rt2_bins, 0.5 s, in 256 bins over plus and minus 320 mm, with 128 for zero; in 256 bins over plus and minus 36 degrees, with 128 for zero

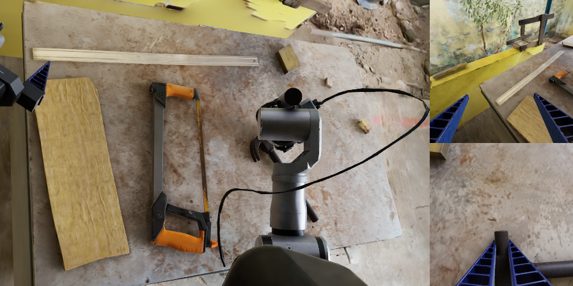R 583 -304 19, 45 -41 -79, -68 -73 -1, 20. L 438 313 204, 92 -27 -27, -28 -96 -1, 103. Camera 66 238 861, 42 -38 -83, 15 -87 47

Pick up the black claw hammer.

0 130 136 128 127 127 104 130 128 128 128 128 128 128 0
